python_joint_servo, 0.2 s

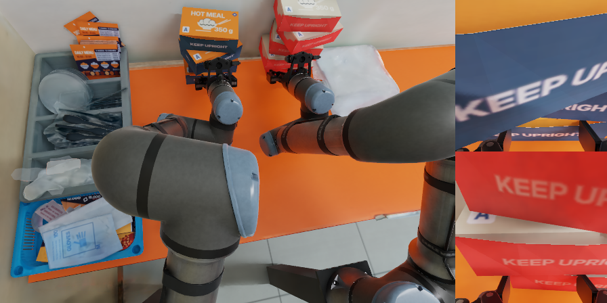R joints -74 -136 -109 28 77 9, 767 -287 48, 82 0 -58, 0 -100 0, 69. L joints -109 -142 -92 17 105 -11, 767 -29 52, 82 -1 -57, -1 -100 0, 70. Camera 187 83 770, 36 -15 -92, -17 -98 9
right.servo_j([-1.289, -2.368, -1.902, 0.492, 1.343, 0.165])
right.gripper.move(0.069)
left.servo_j([-1.901, -2.481, -1.601, 0.302, 1.837, -0.195])
left.gripper.move(0.070)

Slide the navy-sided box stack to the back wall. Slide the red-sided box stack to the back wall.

right.servo_j([-1.291, -2.370, -1.895, 0.486, 1.347, 0.163])
right.gripper.move(0.070)
left.servo_j([-1.900, -2.486, -1.597, 0.298, 1.836, -0.194])
